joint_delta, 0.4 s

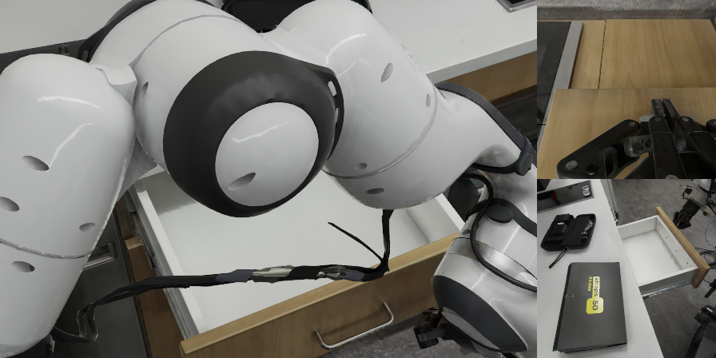R joints -16 44 -25 -111 73 123 -146, 509 -275 -130, 35 47 -81, -80 61 1, 0. Camera -77 -334 804, 57 30 -76, 47 -88 0

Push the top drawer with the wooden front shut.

R544493522497521542536500
